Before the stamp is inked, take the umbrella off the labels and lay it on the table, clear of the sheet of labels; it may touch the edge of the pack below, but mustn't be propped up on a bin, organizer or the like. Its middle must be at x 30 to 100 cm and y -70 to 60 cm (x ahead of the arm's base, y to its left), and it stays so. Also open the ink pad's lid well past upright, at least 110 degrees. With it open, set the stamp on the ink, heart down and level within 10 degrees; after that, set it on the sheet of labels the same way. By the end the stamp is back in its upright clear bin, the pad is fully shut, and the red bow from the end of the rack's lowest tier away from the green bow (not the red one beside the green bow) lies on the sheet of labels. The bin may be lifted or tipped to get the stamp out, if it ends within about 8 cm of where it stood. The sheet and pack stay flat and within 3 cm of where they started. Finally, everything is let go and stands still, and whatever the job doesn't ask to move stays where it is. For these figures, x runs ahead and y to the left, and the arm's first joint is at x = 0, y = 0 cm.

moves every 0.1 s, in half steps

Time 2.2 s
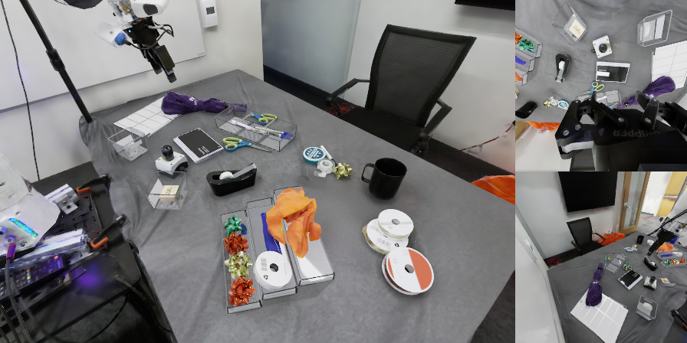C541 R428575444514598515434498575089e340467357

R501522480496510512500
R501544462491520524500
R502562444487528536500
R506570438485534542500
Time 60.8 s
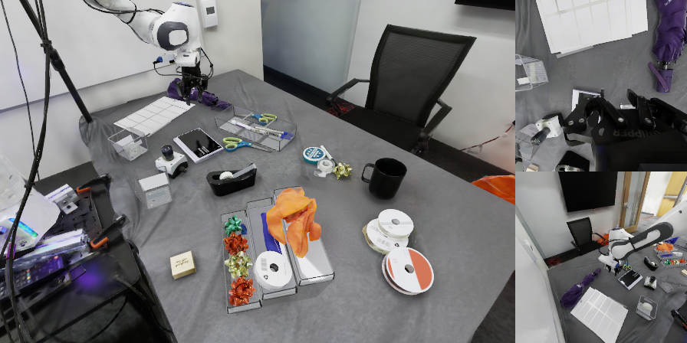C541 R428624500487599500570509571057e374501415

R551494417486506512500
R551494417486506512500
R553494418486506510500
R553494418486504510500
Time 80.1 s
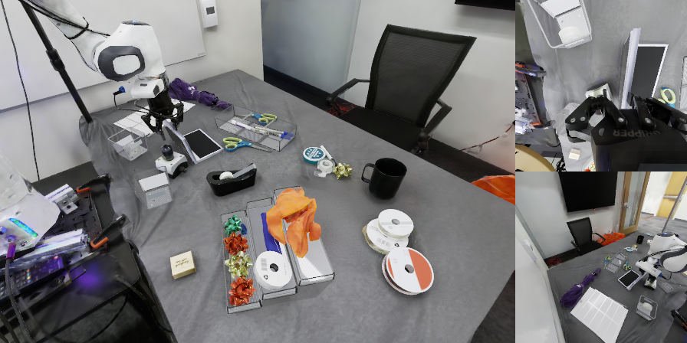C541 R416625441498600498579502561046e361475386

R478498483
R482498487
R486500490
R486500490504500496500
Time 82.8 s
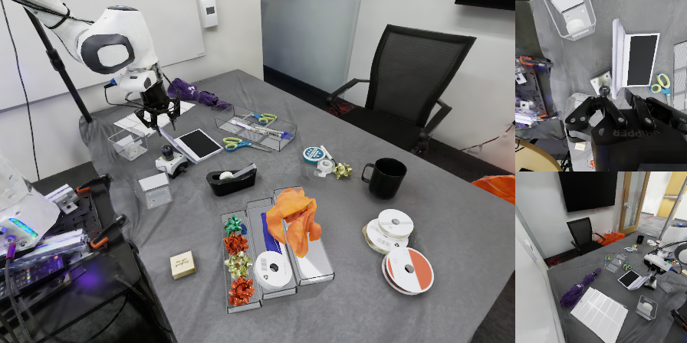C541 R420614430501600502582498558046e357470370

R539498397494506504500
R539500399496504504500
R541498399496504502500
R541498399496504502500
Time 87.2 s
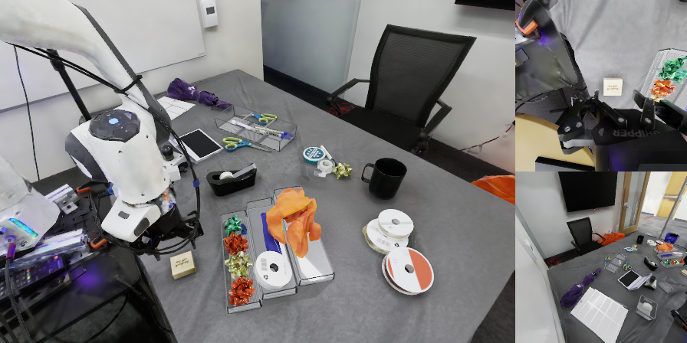C541 R446635332500600501594500534079e383479364

R504504494
R502502500
hold
hold
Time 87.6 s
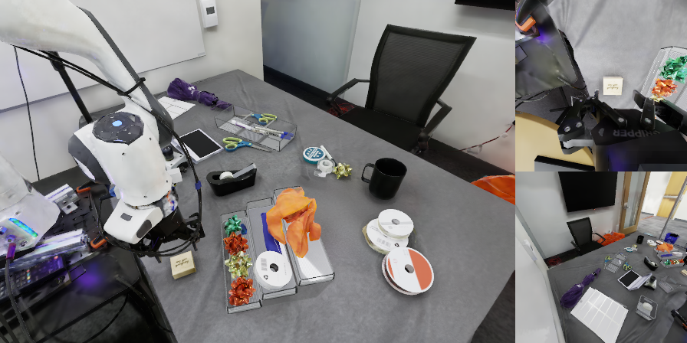C541 R446636332499600500594501534079e385480365

hold
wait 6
R498516500
R498530500
R496542500
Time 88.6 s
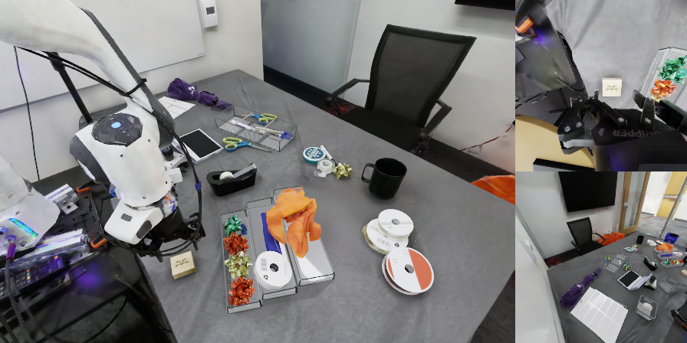C541 R446637333500600501594499533079e385480364

R496538496
R498538494
R502534494
R504532494
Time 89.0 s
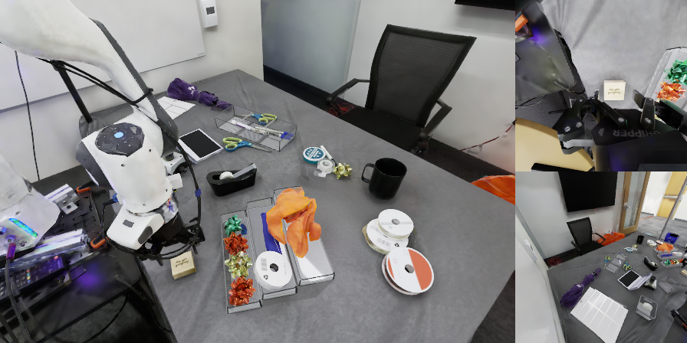C541 R445641333500600501594500533079e389483365

R504532494
R504530494
R504530494
R504530494
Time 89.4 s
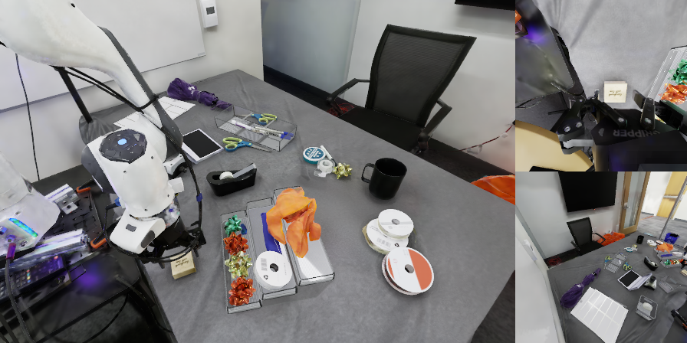C541 R445644333500600501594500533079e391485364

R504524494
R504518494
R504514496
R502510496
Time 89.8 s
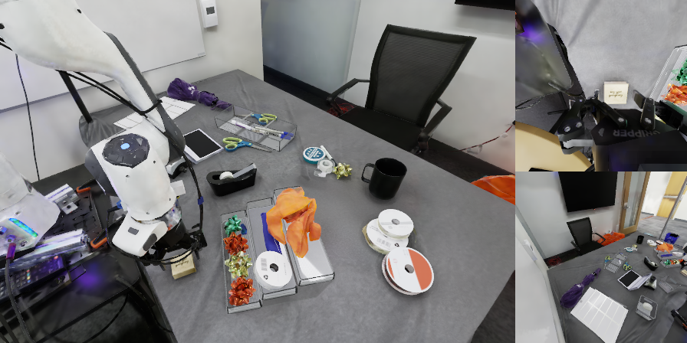C541 R446646332500600501594500533079e393486364

R502508496500498500460
R500506498500498500460
R500504498500500500460
R500500500500500500460
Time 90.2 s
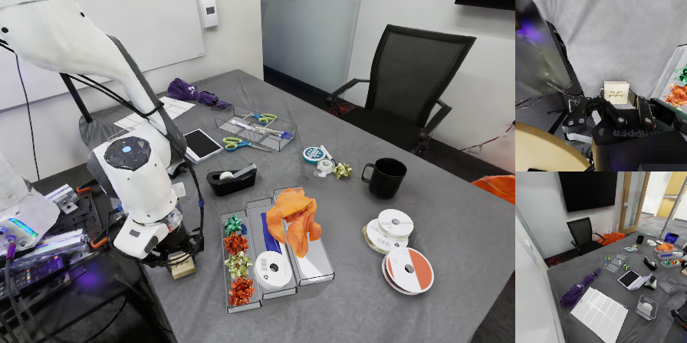C541 R446647332500600500594500534055e394487364

R500498500500500500460
R500498502500500500460
R500498502500500500460
R500498502500500500460
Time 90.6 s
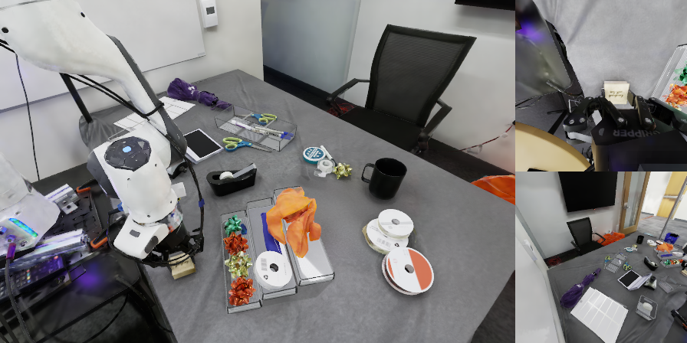C541 R446647332500600500594500534052e394486364

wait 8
R500452506
R500404508
R499368536502498500490
R490348572506498502490
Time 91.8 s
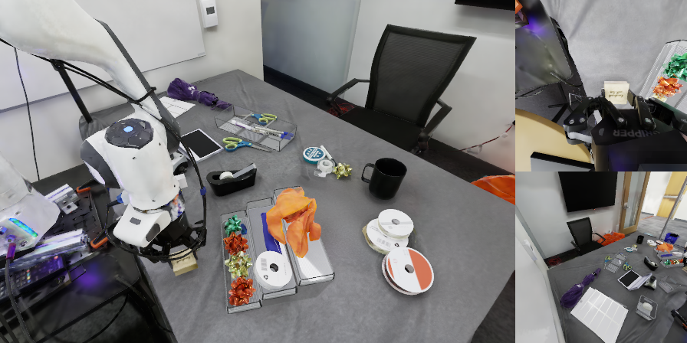C541 R450636331500600496593501537052e387482366

R481374601510498502490
R473408613512498502490
R471438611512496502490
R472462577508498504490
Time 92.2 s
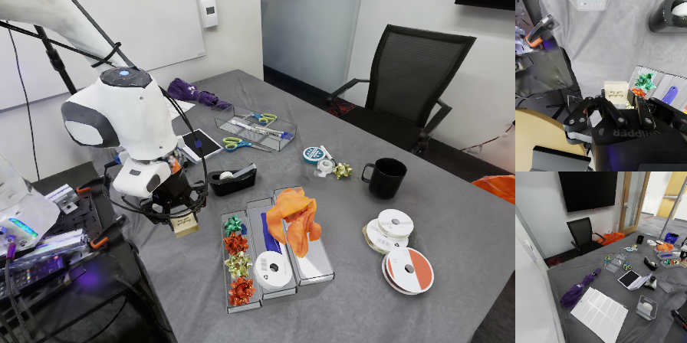C541 R450622346502600499592499540052e371473363

R478476573504498504490
R484486576504498506490
R487490586502496506490
R488492572502496506490
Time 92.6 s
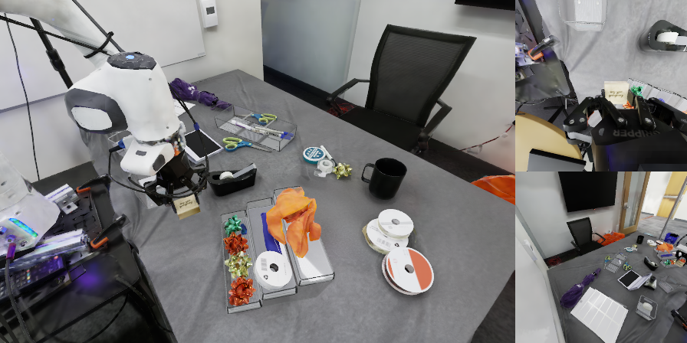C541 R450621358501600500590499543052e368472363

R492494574502496504490
R494494578502496504490
R497494586502496504490
R498492570
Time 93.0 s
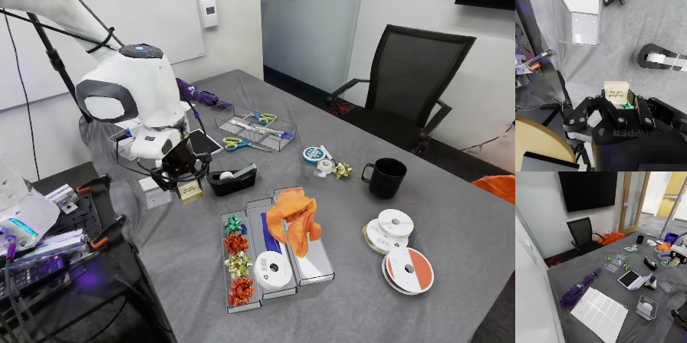C541 R449621370502600500588498547052e368472366

R500494574500498504490
R500496576500498506490
R501498586500496506490
R502500568498498506490
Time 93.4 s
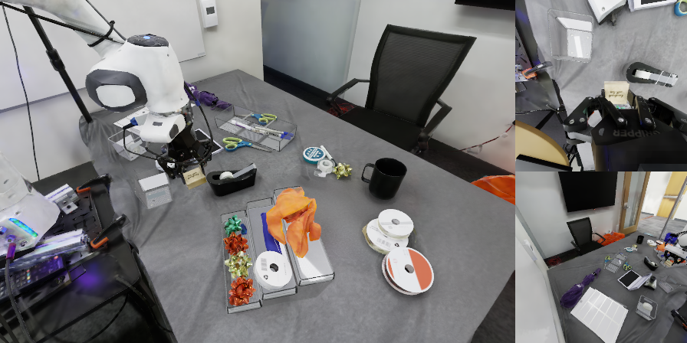C541 R450619382502600501586497551052e367472368

R504504570498498506490
R504506574498498506490
R505506584498498508490
R504508568498500508490
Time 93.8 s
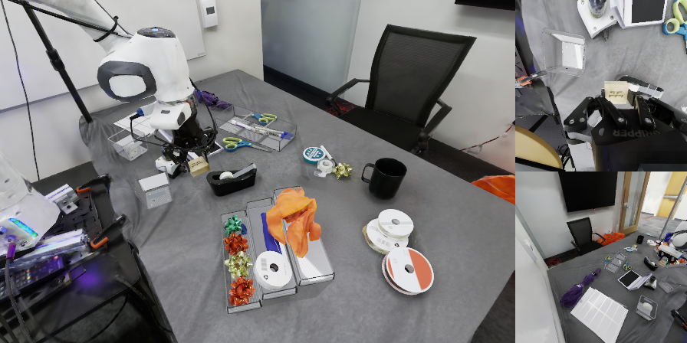C541 R451619394502600502584497554052e368473372

R504508570496498506490
R506508574496498506490
R505508584496496506490
R504508568498498506490
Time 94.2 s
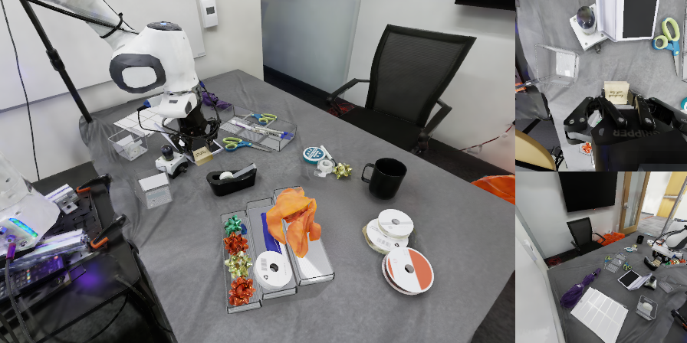C541 R451619406502600502582497557052e369475377

R504508572496498506490
R504510574496498508490
R505508586496498508490
R504510570498500506490
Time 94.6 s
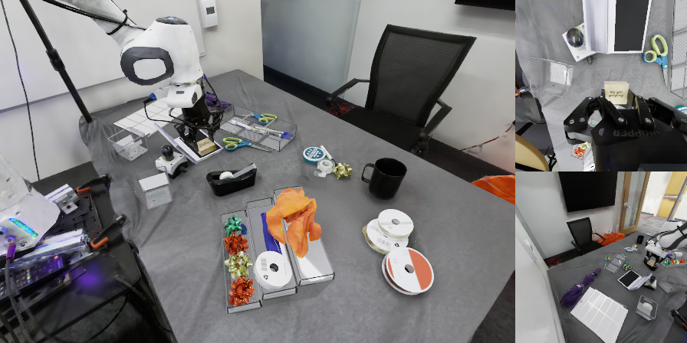C541 R452619416502600502580498560052e370476382

R500514572496500506490
R494518574496500506490
R489520584496500506490
R490518568496500506490
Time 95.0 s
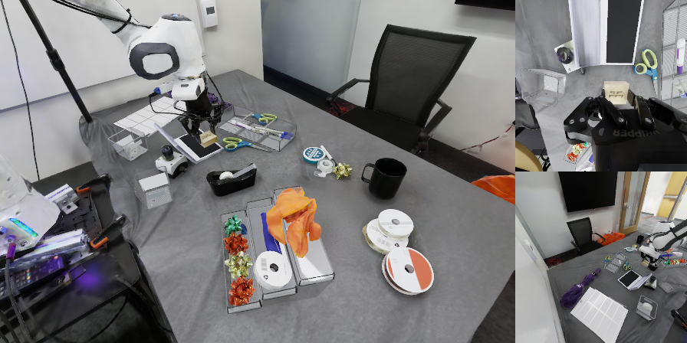C541 R452620430502600502578497563052e370479388

R484524568496502506490
R478528569496502506490
R472532577498502506490
R474528561498502506490
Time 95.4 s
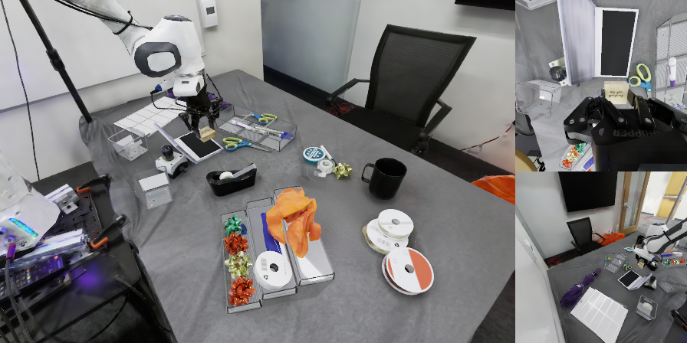C541 R448623441502600502577497564052e371481393

R470532561496504506490
R464536561496506506490
R458542567496506506490
R464536555498506504490
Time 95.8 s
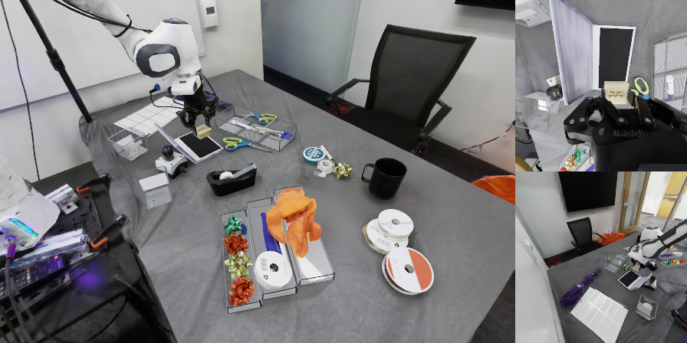C541 R443627450501600501576499565052e370484398

R466546553498504504490
R470550551498506502490
R472554551498506502490
R479548541
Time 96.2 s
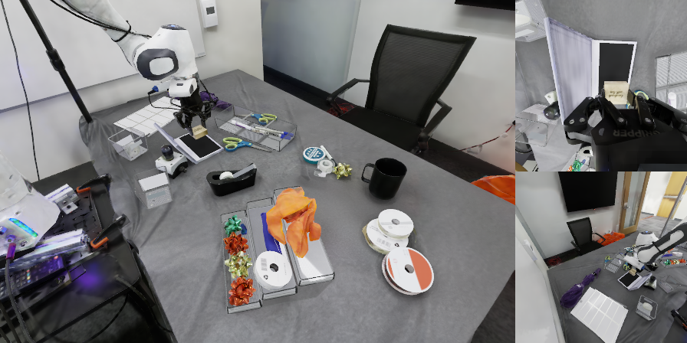C541 R437632458499600501576500565052e370487403

R487550532
R495550520
R500548514
R502538508
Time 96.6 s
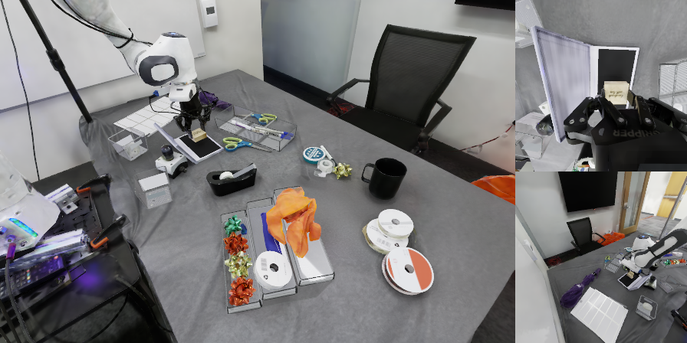C541 R435637461499600500576500564052e371491407

R504534506
R504530504
R504530504
R504530502
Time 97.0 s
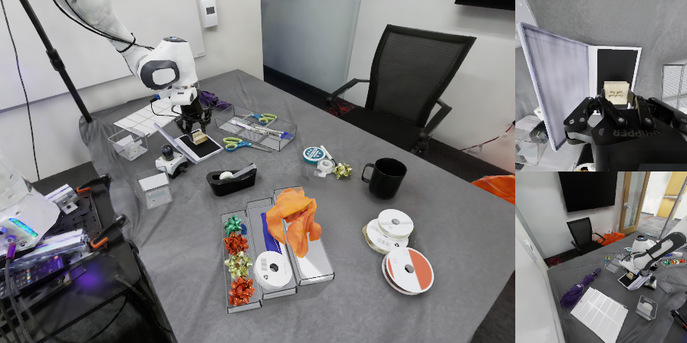C541 R435641461500600500577500564052e372493409

R504532502
R504532502
R504528502
R504520500
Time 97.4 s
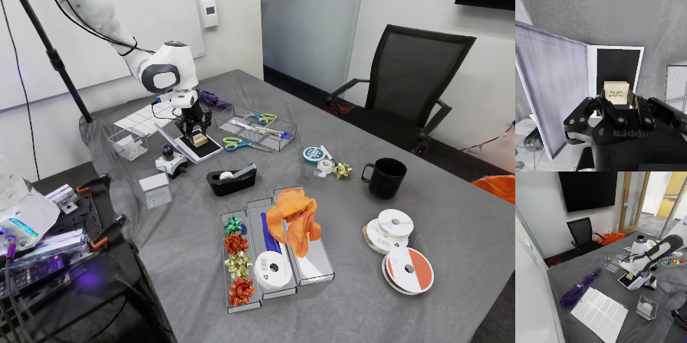C541 R435644462500600500577500564052e372495410

R504514500
R504512500
R504510500
R504510500
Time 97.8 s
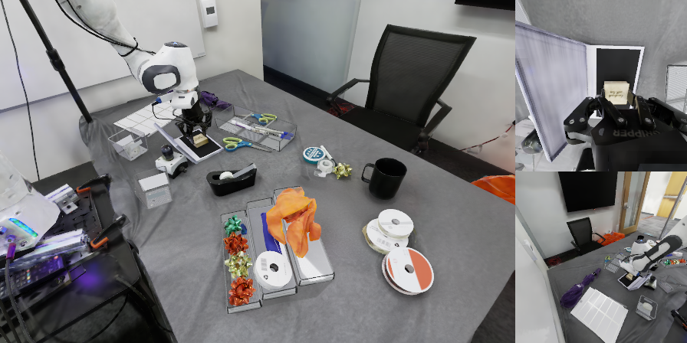C541 R435644462500600500577500564052e373495411

R504510500
R502510500
R500510498
R500510498
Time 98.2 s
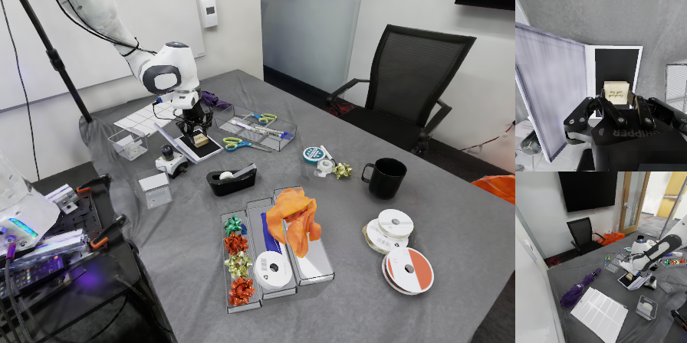C541 R435644462499600501578500563052e373495410

R500510498
R500510498
R500510498
R500510498
R490468510
R479426521498498500490
R461424543498496500490
R440428556498494500490
R426440562496492502490
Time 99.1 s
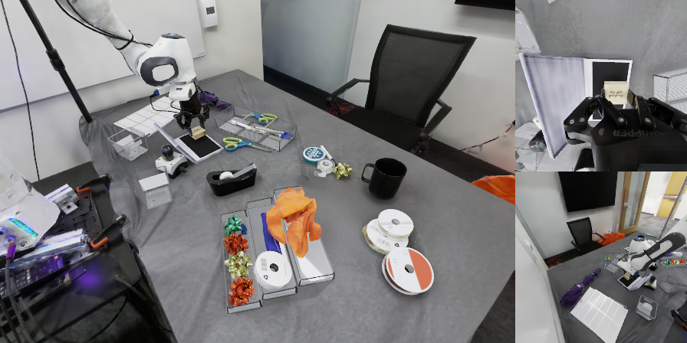C541 R431639470500600503577498564052e370493410

R439458540494494502490
R443468538494494502490
R443472540494494502490
R439476548494494500490
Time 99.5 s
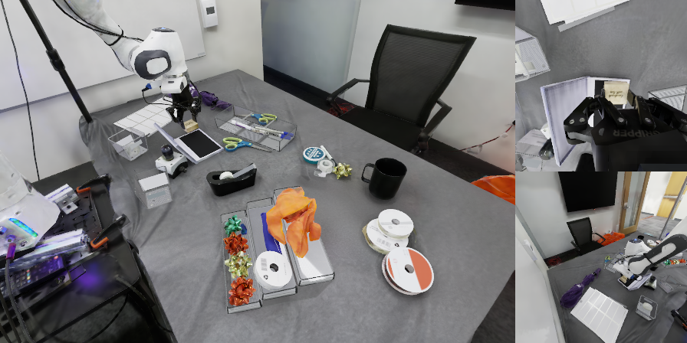C541 R423637479499600503575499567052e366493412

R449478540494494500490
R445482542494494500490
R443486546494492500490
R436486552494492500490
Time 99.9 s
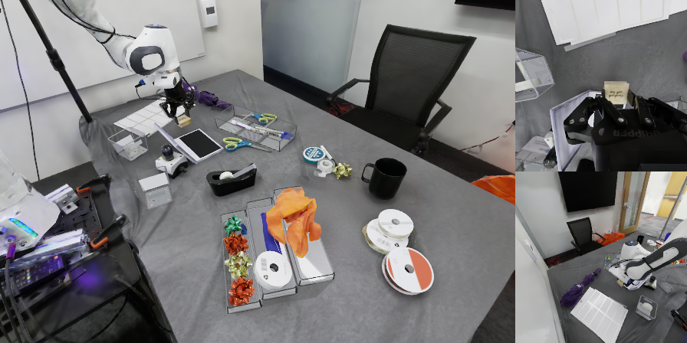C541 R415636487499600503572498569052e362494414

R449486540494494500490
R445486540492492500490
R441488542492492500490
R435486548492490500490
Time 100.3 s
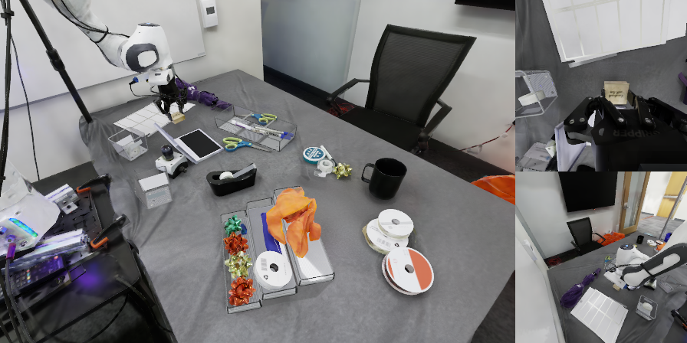C541 R406636495499600503569499572052e359495416

R447486538494492500490
R443486538494492498490
R441488540494490498490
R433486546492490498490
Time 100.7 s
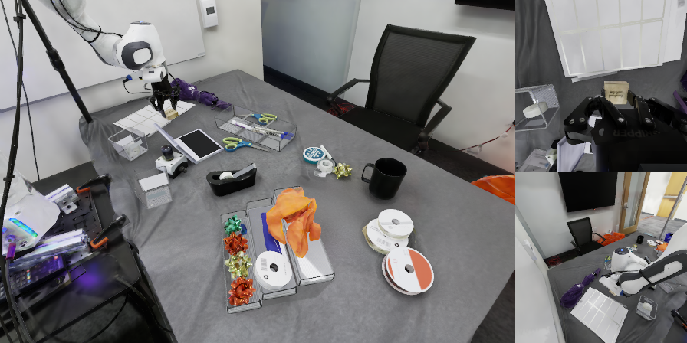C541 R397636503498600503566499575052e356497419

R447486536492492498490
R445486538492492498490
R443488540494490498490
R437488548494490498490
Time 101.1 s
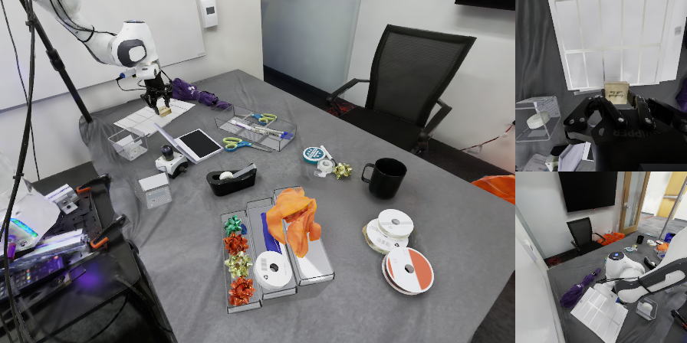C541 R387636510498600503563499578052e353499421

R449488536494492496490
R447496538492492496490
R449504536492492496490
R449508538492492496490
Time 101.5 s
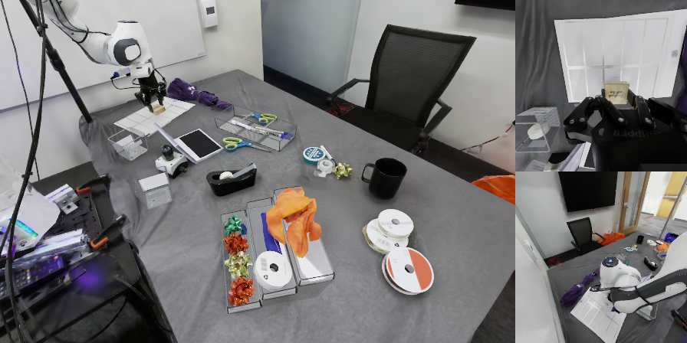C541 R378637517497600503559499580052e350503424

R461506529494494496490
R475514519494496496490
R486518510494496496490
R494520504494496496490
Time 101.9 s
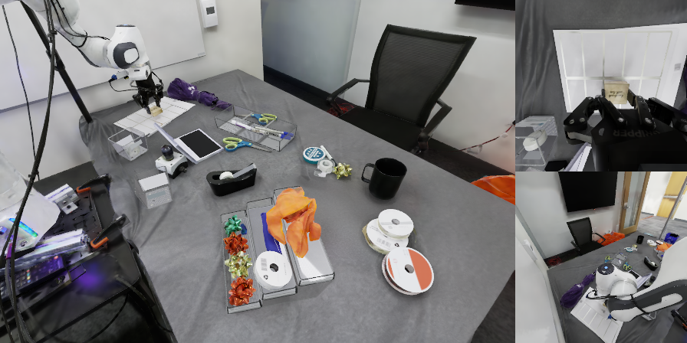C541 R374642521497600502558500582052e349507427

R496510502494498496490
R498506502496498496490
R500502502496498496490
R500502500
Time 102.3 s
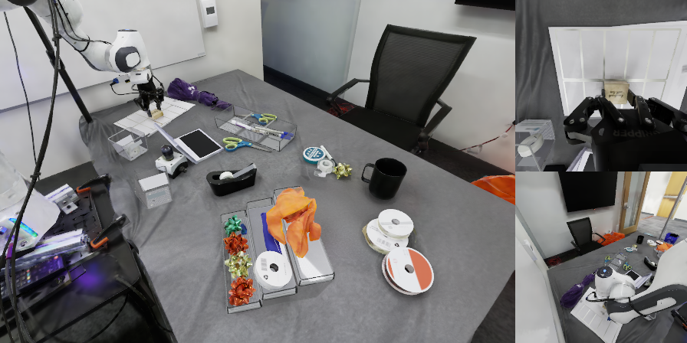C541 R373645521497600501557501582052e349510429

R500502500
R500506500
R500512500
R500512500
R500510500
R500510500
R500510500
R500510500
R500510500
R500510500
R500510500
R500510500
R500510500
R500510500
R500510500
R500510500
R500510500
R500464500
R500416498
R502372488
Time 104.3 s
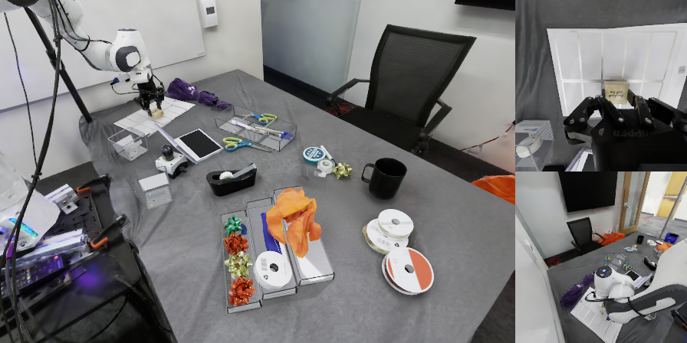C541 R373643523498600502557500582052e349509428

R505334470496502496490
R505356462494502496490
R510362424492506498490
R513374394490508498490
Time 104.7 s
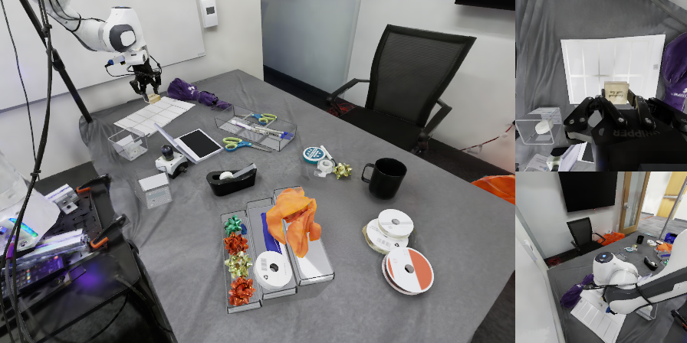C541 R375625523497600503558499581052e349499422

R520398373490510498490
R520414363490512498490
R516428360492512498490
R508446384492508498490
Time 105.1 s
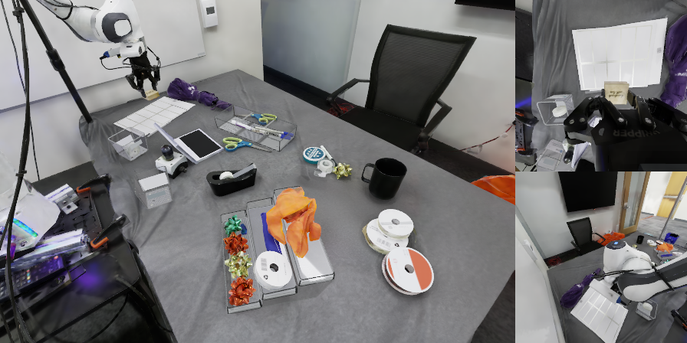C541 R380616509497600501563501578052e349489412

R507458386494508500490
R509468386496510500490
R516472378496512498490
R513474400498510498490
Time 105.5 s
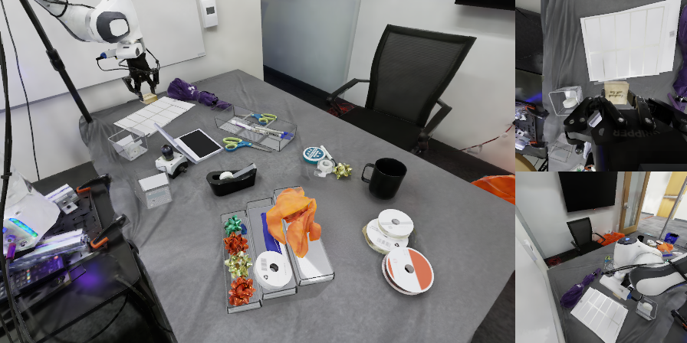C541 R383615497496600498566504575052e350483405

R513474398498510498490
R515474396500510498490
R519474387500512498490
R515474404500508498490
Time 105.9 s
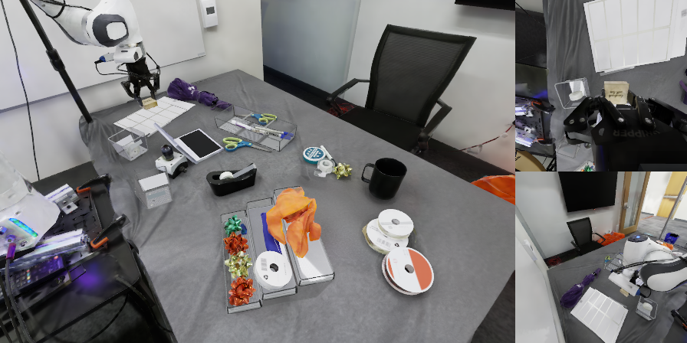C541 R386615485496600497570505571052e350479399

R513474402500508500490
R513474398500510500490
R517476388500510500490
R513476406502508498490
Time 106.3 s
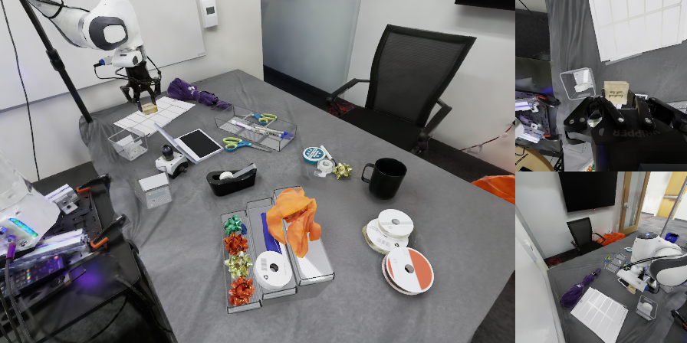C541 R390615475495600497573506568052e351476394

R511476404502508498490
R509476400502510500490
R513478390500510500490
R509478408502508500490
